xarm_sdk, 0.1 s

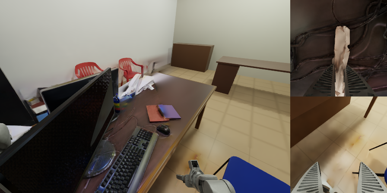R 448 -245 -173, 52 -3 -85, -1 -100 3, 119. L 351 549 25, 23 17 -96, -58 81 0, 26. Base. Camera 46 27 670, 86 0 -50, 0 -100 0
right.set_servo_cartesian([447.7, -244.9, -172.9, 178.1, -31.4, 0.7])
right.set_gripper_position(841)
left.set_servo_cartesian([351.1, 549.0, 25.4, 179.8, 16.7, -144.3])
left.set_gripper_position(185)
base.move(0.0, 0.0, 0.0)

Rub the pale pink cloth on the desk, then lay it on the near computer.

right.set_servo_cartesian([447.7, -244.9, -173.1, 178.1, -31.4, 0.7])
left.set_servo_cartesian([358.5, 556.6, 25.3, 179.8, 16.7, -144.3])
left.set_gripper_position(113)
